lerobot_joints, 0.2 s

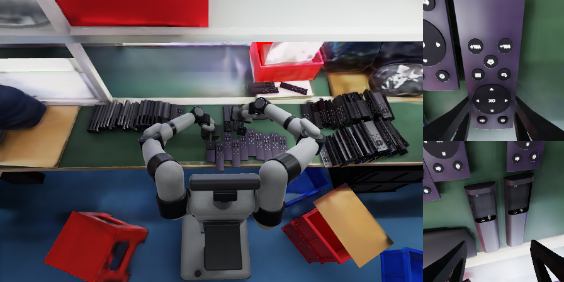R joints -57 41 -65 -85 -59 -36 -41, 503 -131 97, 29 14 -95, 8 98 17, 63. L joints -51 21 -67 -74 -53 -43 -61, 431 18 18, 0 -1 -100, 5 100 -1, 41. Camera -184 47 1194, 45 -3 -89, -4 -100 1
{"right_j1.pos": -57.2, "right_j2.pos": 40.7, "right_j3.pos": -65.3, "right_j4.pos": -84.8, "right_j5.pos": -58.9, "right_j6.pos": -36.2, "right_j7.pos": -40.9, "right_grip.pos": 70, "left_j1.pos": -50.5, "left_j2.pos": 20.6, "left_j3.pos": -67.0, "left_j4.pos": -74.1, "left_j5.pos": -52.7, "left_j6.pos": -42.7, "left_j7.pos": -61.4, "left_grip.pos": 46}

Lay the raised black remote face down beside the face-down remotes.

{"right_j1.pos": -57.6, "right_j2.pos": 44.7, "right_j3.pos": -64.0, "right_j4.pos": -87.0, "right_j5.pos": -52.0, "right_j6.pos": -37.5, "right_j7.pos": -38.4, "right_grip.pos": 71, "left_j1.pos": -52.3, "left_j2.pos": 22.6, "left_j3.pos": -66.6, "left_j4.pos": -76.4, "left_j5.pos": -49.2, "left_j6.pos": -43.3, "left_j7.pos": -61.7, "left_grip.pos": 34}
